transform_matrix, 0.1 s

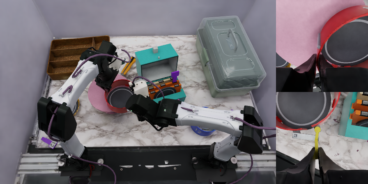R 188 35 171, 63 33 -70, 45 -90 -2, 5. L 306 180 162, 22 -12 -97, -48 -88 0, 4. Camera -156 38 956, 48 0 -88, -1 -100 -1
right matrix: 0.634 0.445 0.632 0.188 0.301 -0.895 0.328 0.035 0.712 -0.018 -0.702 0.171; gripper: 0.005
left matrix: 0.849 -0.478 0.224 0.306 -0.462 -0.878 -0.125 0.180 0.257 0.002 -0.967 0.162; gripper: 0.004

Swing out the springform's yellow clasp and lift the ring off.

right matrix: 0.629 0.447 0.637 0.189 0.303 -0.894 0.329 0.034 0.716 -0.014 -0.698 0.174; gripper: 0.000
left matrix: 0.850 -0.476 0.225 0.307 -0.459 -0.879 -0.126 0.179 0.258 0.004 -0.966 0.162; gripper: 0.000
